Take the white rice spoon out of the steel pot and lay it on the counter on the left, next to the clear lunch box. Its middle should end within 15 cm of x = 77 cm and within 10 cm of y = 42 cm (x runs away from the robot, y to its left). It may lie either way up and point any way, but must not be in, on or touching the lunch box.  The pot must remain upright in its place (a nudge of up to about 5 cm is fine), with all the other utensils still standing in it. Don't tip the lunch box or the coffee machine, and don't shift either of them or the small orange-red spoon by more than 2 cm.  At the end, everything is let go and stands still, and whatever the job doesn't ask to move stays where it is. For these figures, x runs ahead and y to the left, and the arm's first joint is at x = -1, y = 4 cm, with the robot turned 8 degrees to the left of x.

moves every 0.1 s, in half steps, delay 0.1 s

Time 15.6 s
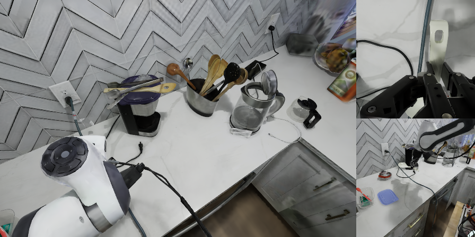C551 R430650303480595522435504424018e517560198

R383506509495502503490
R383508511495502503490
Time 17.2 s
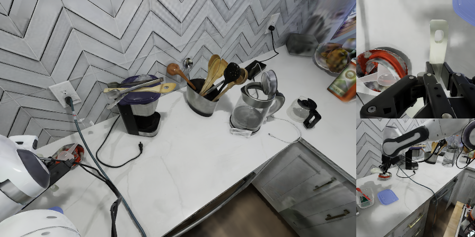C551 R372663308477596515440499420018e480578225

R393542527
R396546528
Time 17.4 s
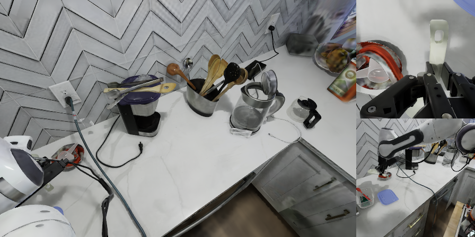C551 R366666309477596515441499420018e475583228

R402554527
R406560528
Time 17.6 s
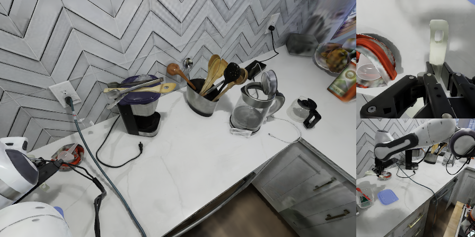C551 R360670310477596515441499419018e471588230

R412562526
R421564524
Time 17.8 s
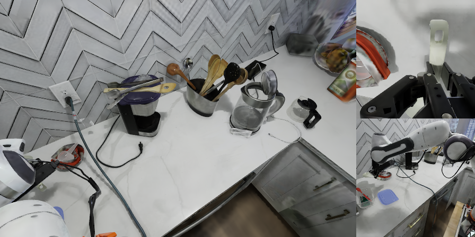C551 R354675311477596515441499419018e467594233

R431564522
R447556518
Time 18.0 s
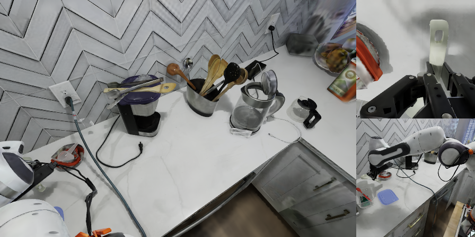C551 R351679312477596515441498419018e464599234

R459548517
R470534514
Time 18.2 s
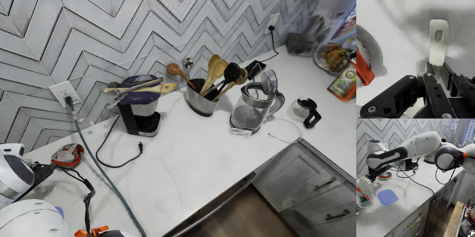C551 R349684312477596515441498419018e462603235

R478522512
R484512508
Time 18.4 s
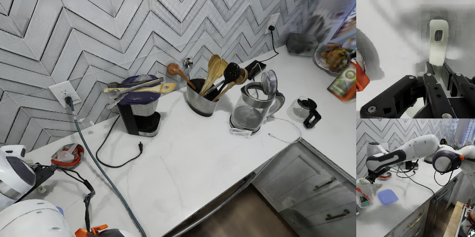C551 R348686313478596515441498419018e461605236

R485506506
R487502505500504502517
